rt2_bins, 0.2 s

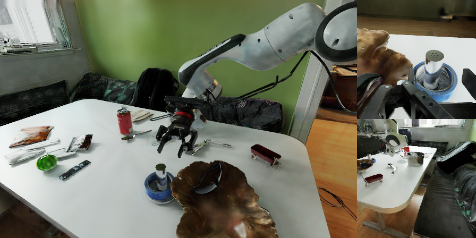R 618 312 102, -46 81 -37, 87 49 0, 68. Camera 242 568 439, 71 -56 -43, -63 -77 -3

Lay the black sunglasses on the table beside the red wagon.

0 115 122 128 100 116 116 58
